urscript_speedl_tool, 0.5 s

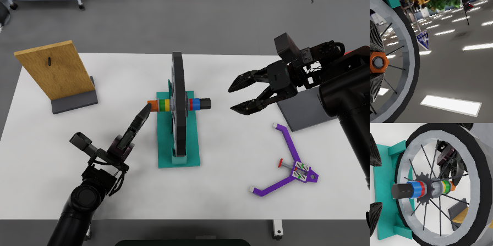R 143 663 382, -78 62 -5, -2 5 100, 51. L -81 700 378, 56 -40 73, 4 -86 -51, 28. Camera 861, 2 90 42, 100 -3 0

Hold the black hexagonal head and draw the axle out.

speedl(in_tool([0.013, 0.015, 0.052, 0.04, 0.02, -0.03]), a=5) # right
rq_move(120) # right
speedl(in_tool([0.000, 0.000, 0.000, 0.00, -0.01, 0.01]), a=5) # left
rq_move(255) # left
